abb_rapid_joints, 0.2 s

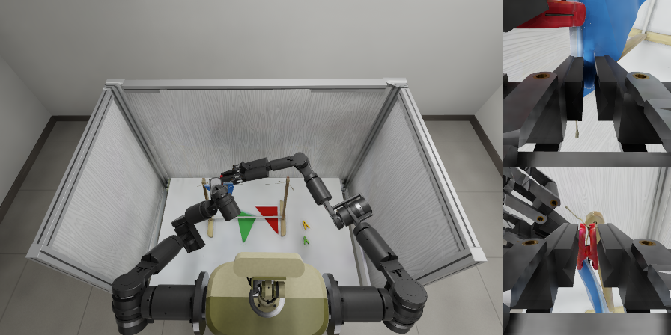R joints -23 103 64 -28 86 71 -68, 526 168 499, -3 94 -35, 98 -3 -18, 16. L joints -138 -106 150 -107 1 140 25, 492 221 464, 53 22 -82, -83 -8 -55, 8. Camera -124 26 1543, 56 2 -83, 1 -100 -1
T_ROB_R: MoveAbsJ [-23.5,102.9,63.7,-27.6,85.8,71.4,-68.4], vmax, fine, tool0;
T_ROB_R: g_MoveTo 15.6;
T_ROB_L: MoveAbsJ [-138.1,-106.1,149.8,-106.9,0.9,139.7,25.4], vmax, fine, tool0;
T_ROB_L: g_MoveTo 8.3;

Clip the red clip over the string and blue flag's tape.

T_ROB_R: MoveAbsJ [-23.4,102.6,62.3,-27.7,87.2,70.9,-68.3], vmax, fine, tool0;
T_ROB_R: g_MoveTo 14.7;
T_ROB_L: g_MoveTo 0.0;
